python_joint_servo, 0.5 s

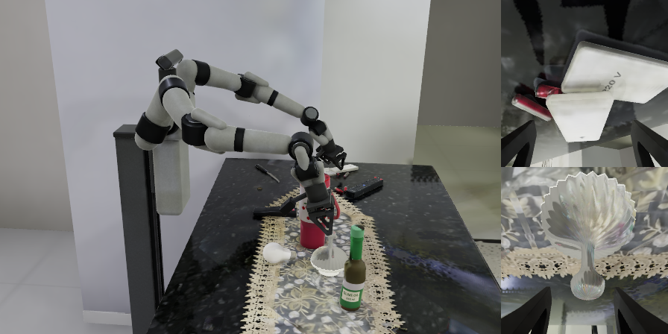R joints -61 55 -44 -67 -99 -66 -5, 518 -414 141, 33 -3 -94, 7 100 -1, 45. L joints -66 38 -73 -53 -50 -21 -48, 576 374 43, 32 36 -88, -67 74 6, 69. Camera 438 -1755 800, -9 93 -34, 100 10 0
right.servo_j([-1.059, 0.960, -0.773, -1.178, -1.730, -1.157, -0.079])
right.gripper.move(0.045)
left.servo_j([-1.153, 0.659, -1.270, -0.917, -0.871, -0.364, -0.834])
left.gripper.move(0.069)

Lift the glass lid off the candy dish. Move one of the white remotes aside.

right.servo_j([-1.022, 0.902, -0.744, -1.119, -1.821, -1.139, -0.018])
right.gripper.move(0.046)
left.servo_j([-1.110, 0.615, -1.236, -0.850, -0.917, -0.351, -0.803])
left.gripper.move(0.070)
